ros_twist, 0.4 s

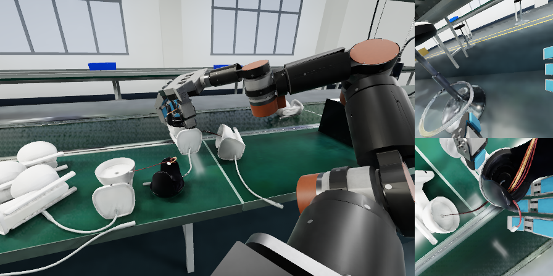R 545 -469 104, -11 -28 -95, -94 35 1, 66, tips -99 -50 145, -123 -146 145, -90 -154 141, -53 -153 133. L 458 447 -450, 87 31 -38, 31 -95 -7, 144, tips -105 36 147, -156 204 128, -127 221 126, -95 235 127. Base. Head -51 25. Camera 100 -37 335, 57 -71 -41, -78 -63 1

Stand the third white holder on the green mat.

right_twist: {linear: {x: -0.092, y: 0.055, z: -0.022}, angular: {x: 0.06, y: 0.02, z: 0.16}}
right_gripper: {position: 0.063}
right_thumb: {thumb_x: 0.000, thumb_y: 0.000, thumb_z: 0.000}
right_index: {index_x: 0.000, index_y: 0.000, index_z: 0.000}
right_middle: {middle_x: 0.000, middle_y: 0.000, middle_z: 0.000}
right_ring: {ring_x: 0.000, ring_y: 0.000, ring_z: 0.000}
left_twist: {linear: {x: 0.000, y: 0.000, z: 0.000}, angular: {x: 0.00, y: 0.00, z: 0.00}}
left_gripper: {position: 0.144}
left_thumb: {thumb_x: 0.000, thumb_y: 0.000, thumb_z: 0.000}
left_index: {index_x: 0.000, index_y: 0.000, index_z: 0.000}
left_middle: {middle_x: 0.000, middle_y: 0.000, middle_z: 0.000}
left_ring: {ring_x: 0.000, ring_y: 0.000, ring_z: 0.000}
cmd_vel: {linear: {x: 0.000, y: 0.000}, angular: {z: -0.010}}
head: {pan: 0.00, tilt: 0.00}
